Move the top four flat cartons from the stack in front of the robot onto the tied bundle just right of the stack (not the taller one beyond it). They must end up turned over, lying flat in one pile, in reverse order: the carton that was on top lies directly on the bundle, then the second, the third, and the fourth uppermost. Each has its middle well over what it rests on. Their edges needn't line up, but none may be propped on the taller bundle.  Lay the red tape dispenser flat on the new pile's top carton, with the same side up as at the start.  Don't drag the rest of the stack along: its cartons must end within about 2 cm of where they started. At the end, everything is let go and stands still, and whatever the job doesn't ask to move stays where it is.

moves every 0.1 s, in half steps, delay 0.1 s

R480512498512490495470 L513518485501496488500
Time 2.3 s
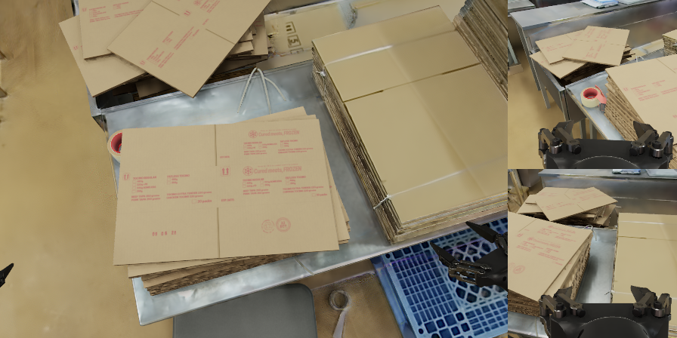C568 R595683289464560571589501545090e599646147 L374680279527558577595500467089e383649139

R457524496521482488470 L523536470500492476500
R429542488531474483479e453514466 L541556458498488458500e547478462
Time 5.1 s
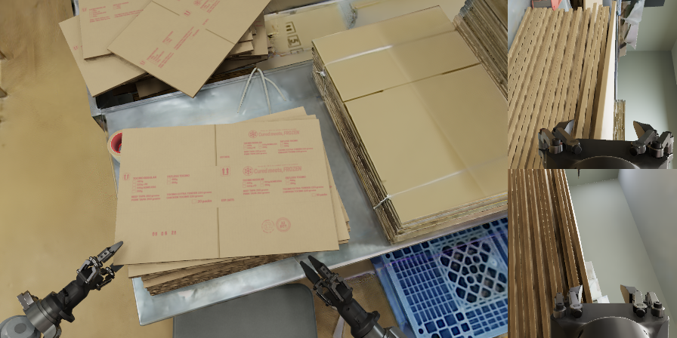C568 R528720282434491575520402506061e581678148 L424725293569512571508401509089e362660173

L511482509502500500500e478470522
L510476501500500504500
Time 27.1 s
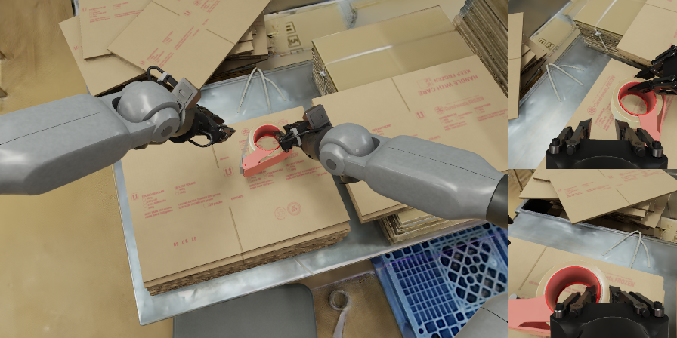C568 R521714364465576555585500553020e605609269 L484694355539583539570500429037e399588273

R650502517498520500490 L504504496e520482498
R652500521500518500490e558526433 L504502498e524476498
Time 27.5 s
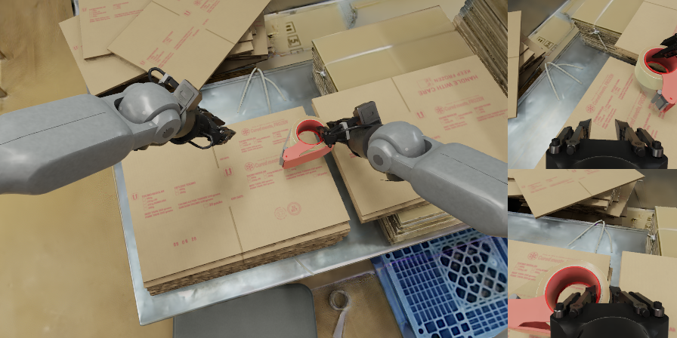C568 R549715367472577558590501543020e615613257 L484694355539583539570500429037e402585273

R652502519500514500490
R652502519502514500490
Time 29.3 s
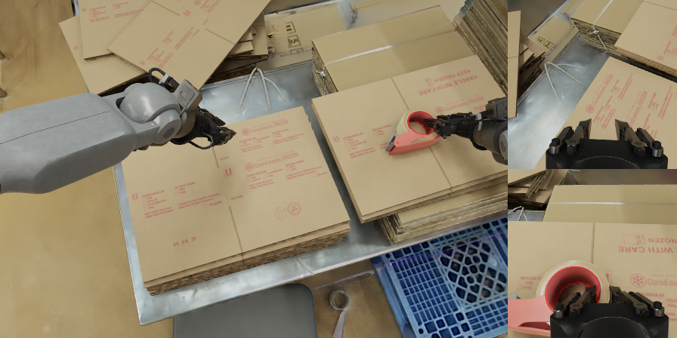C568 R618722376478576561594500534020e620620250 L484694355539583539570500429037e406582273

hold
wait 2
R500500500500500500520
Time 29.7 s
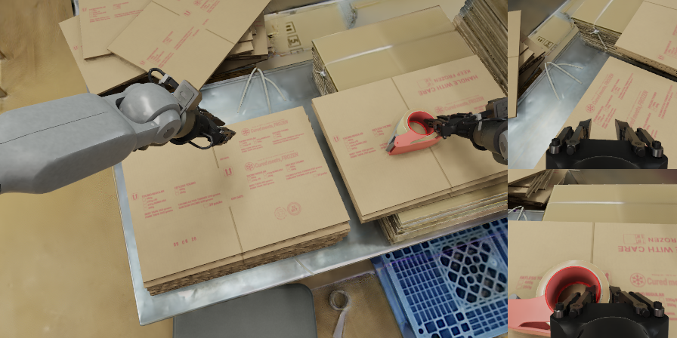C568 R618722376478576561594500534020e620620250 L484695355539583539570500429037e406582273

R500500500500500500520
R500500500500500500517
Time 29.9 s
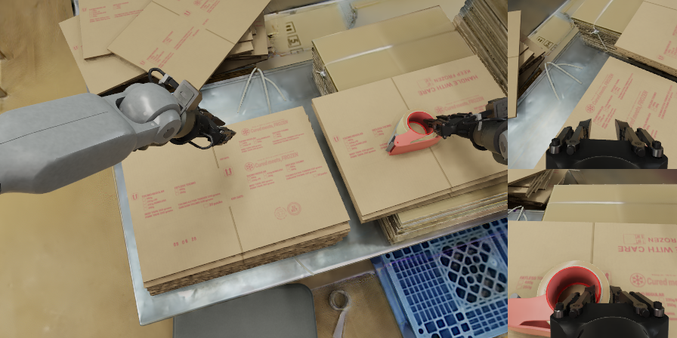C568 R618722376478576561594500534034e620620250 L484695355539583539570500429037e406582273

R500502500500500500506
hold
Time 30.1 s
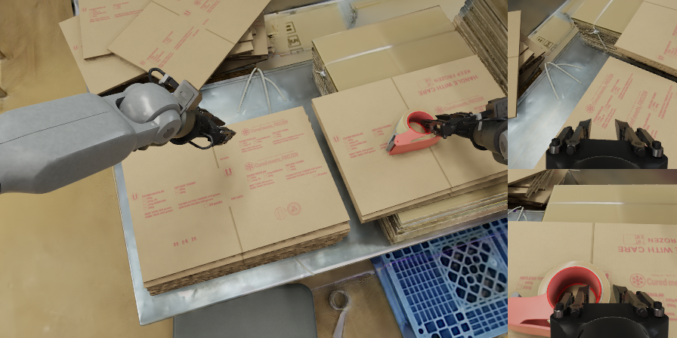C568 R618722376478576561594500534039e620620250 L484695355539583539570500429037e406582273

hold
hold
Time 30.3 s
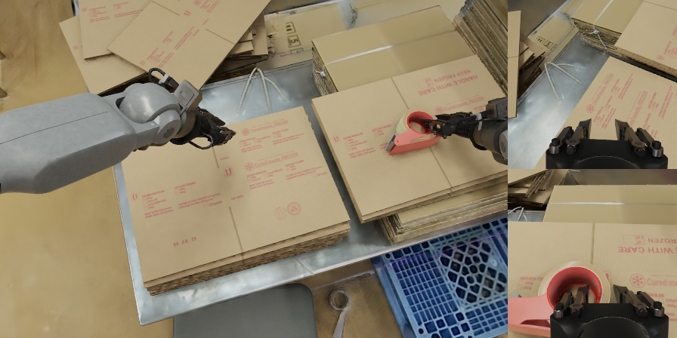C568 R618722376478576561594500534039e621620249 L484695355539583539570500429037e406582273

hold
R505480486
R510460473
R517432460
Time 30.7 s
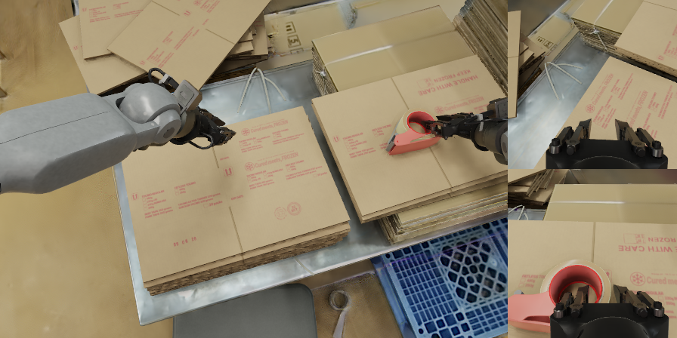C568 R619719373478577560594500534039e622619246 L484695355539583539570500429037e406582273

R520416450
R518412454
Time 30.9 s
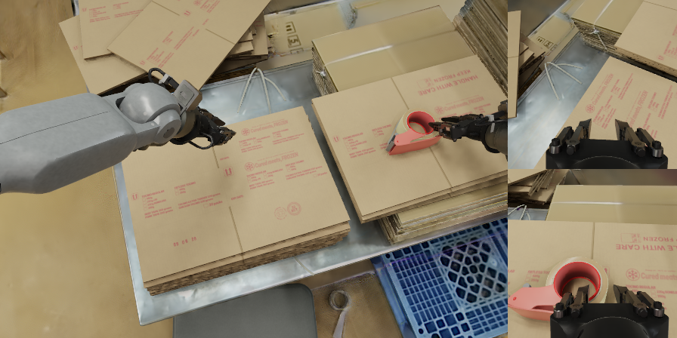C568 R621712368479578559594499534039e625620238 L484695355539583539570500429037e406582273

R514418459
R506452477
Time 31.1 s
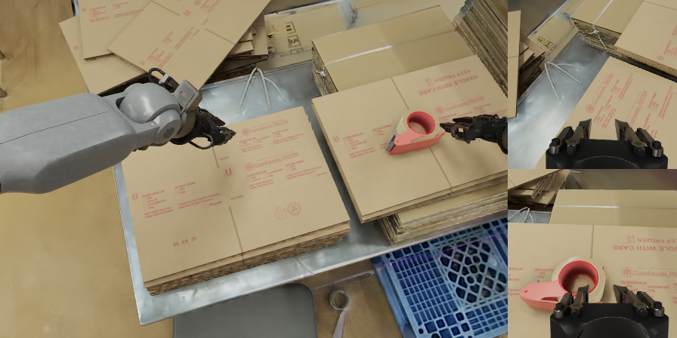C568 R623704363479578559594499534039e627622230 L484695355539583539570500429037e406582273

R498478498
R496498498
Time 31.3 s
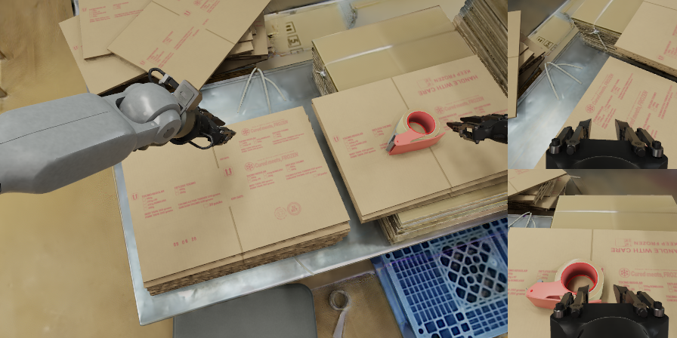C568 R623702363478576561594500533039e628623227 L484695355539583539570500429037e406582273

hold
hold
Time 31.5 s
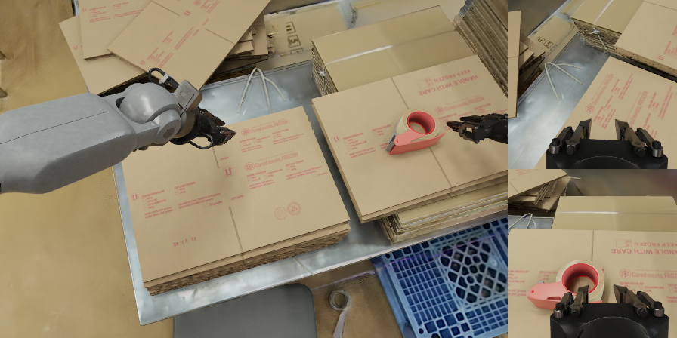C568 R623702362478576561594500534039e628623227 L484695355539583539570500429037e406582273

hold
hold
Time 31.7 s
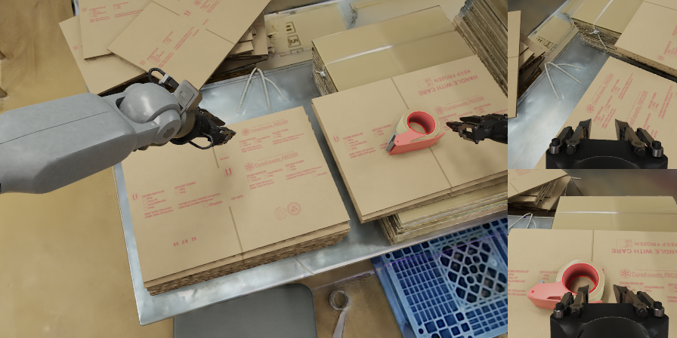C568 R623702362478576561594500534039e628623227 L484695355539583539570500429037e406582273

hold
hold
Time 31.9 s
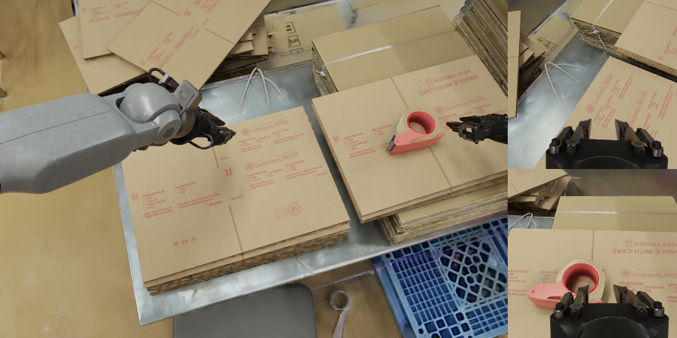C568 R623702362478576561594500534039e628623227 L484695355539583539570500429037e406582273

hold
hold
